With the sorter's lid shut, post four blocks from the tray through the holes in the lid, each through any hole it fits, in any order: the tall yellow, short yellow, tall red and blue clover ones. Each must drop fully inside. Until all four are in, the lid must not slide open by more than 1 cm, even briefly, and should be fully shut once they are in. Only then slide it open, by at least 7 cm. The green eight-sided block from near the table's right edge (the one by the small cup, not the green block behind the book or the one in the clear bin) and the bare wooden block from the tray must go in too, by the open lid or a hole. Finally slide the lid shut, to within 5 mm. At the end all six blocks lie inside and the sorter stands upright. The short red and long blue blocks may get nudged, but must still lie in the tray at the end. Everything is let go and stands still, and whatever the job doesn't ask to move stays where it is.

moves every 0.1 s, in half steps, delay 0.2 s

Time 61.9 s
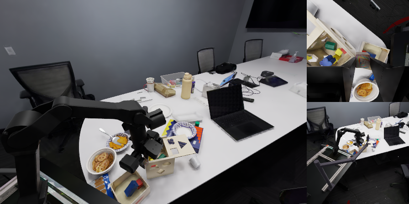C533 R488622330509599491454496411027

R566516591506424501500
R553518573504438500500
R541512554504454500500
R521504528502478500500
R507502509500492500500
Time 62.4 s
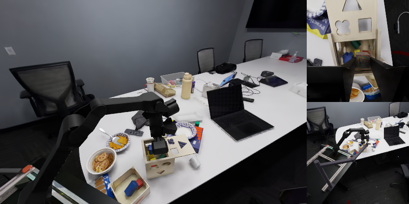C533 R503625350508600502513501401027

hold
hold
hold
R500520502500500502500
R500544502498500504500
R502566502495500508500
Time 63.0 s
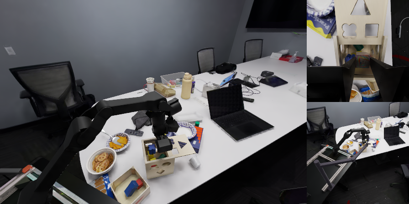C533 R505626352507600503520502402027

R502576500495500510500
R502564502497500506500
R502552502
R502542502
R502540500
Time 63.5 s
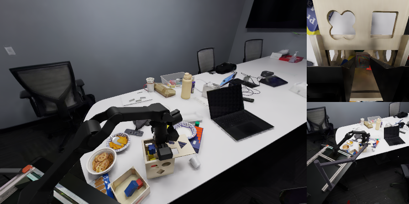C533 R505641352502600500520500402027

R500524500
R500508500
R500498500500500502514
R500498500500500502508
hold
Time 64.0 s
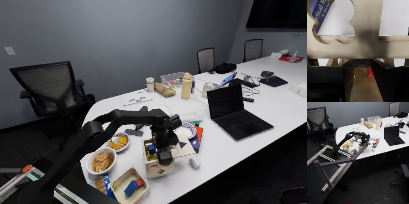C533 R505648352502600500520500402029

R500500500500500500495
hold
hold
hold
hold
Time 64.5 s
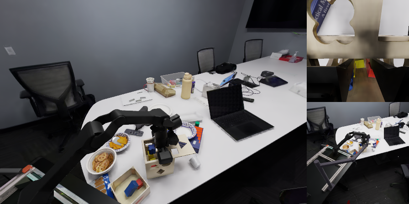C533 R505648352502600500520500402035

hold
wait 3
R500480500
R500458500
R500434500
R498422500
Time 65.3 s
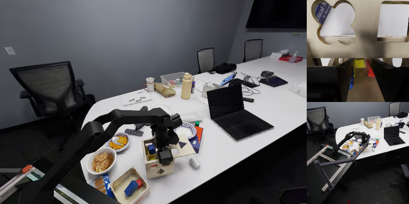C533 R505645352502600500520500402035

R514420497503500492465
R531424493508500485465
R562454486512500475481
R584482482515500469500
R572510485510500475500
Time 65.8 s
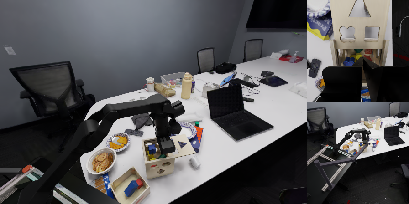C533 R509628352508600503520502402000

R547522490508500483500
R520516496505498492500
R508506499
hold
hold
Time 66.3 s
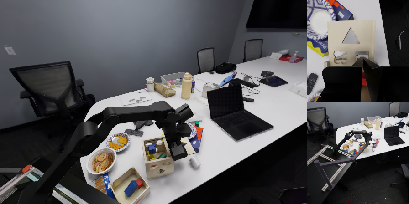C533 R522630348523597511520506402000

hold
hold
R496520500
R494538497
R486534495
R476518494
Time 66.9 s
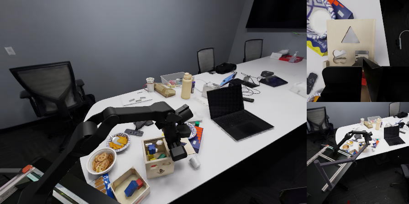C533 R521632348523597511521506402000

R459506492
R443504488
R431506485
R427510485
R425510485
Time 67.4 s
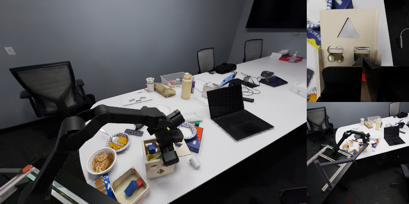C533 R512635346524597511521506402000

R427504485
R439502488
R451502489
R474500496
R490500497
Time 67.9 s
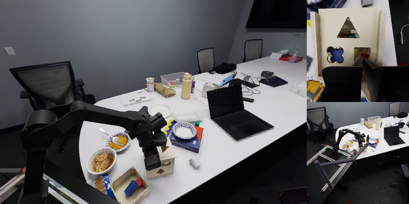C533 R495636343524596511521506402000

hold
hold
R502486498
R504470498
R500448502498500504540
R496434504497500506540
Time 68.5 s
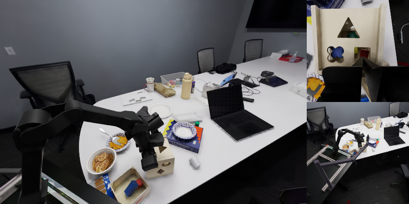C533 R493635343523597511521506402000

R491424509490500517540
R487420513485500529539
R488428517485498529522
R487444511488498525510
R495472508495500512500
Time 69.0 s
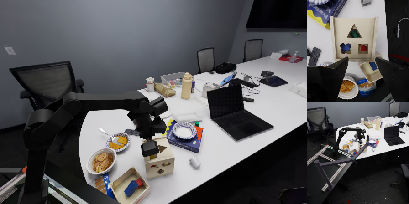C533 R491616345507600502521501402072

R500490502
hold
hold
hold
hold
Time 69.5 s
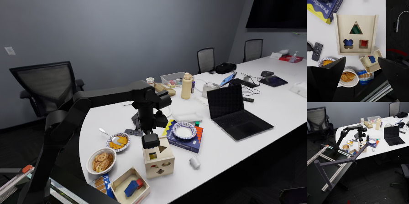C533 R490613346502600500521499402070

hold
hold
hold
hold
hold
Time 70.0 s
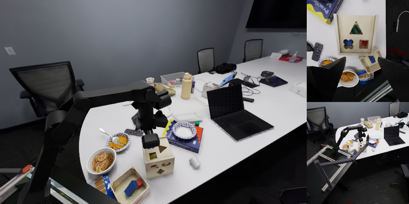C533 R491613346502600500521499402070

hold
hold
hold
hold
hold
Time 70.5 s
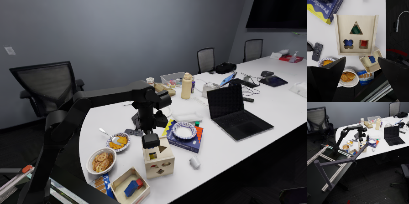C533 R491613346502600500521499402070

done
